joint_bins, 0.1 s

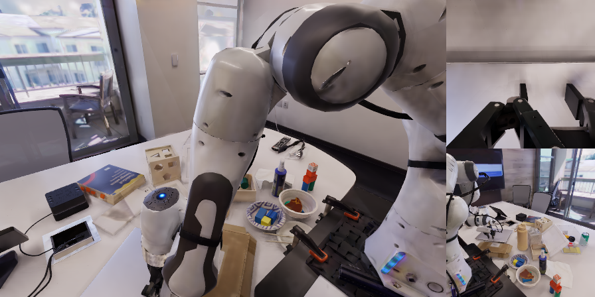R joints 51 56 -4 -113 7 176 9, 416 416 31, 12 6 -99, -53 85 -1, 46. Camera 44 530 667, 65 -60 -48, -67 -74 1

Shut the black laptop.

128 128 128 128 128 128 128 132
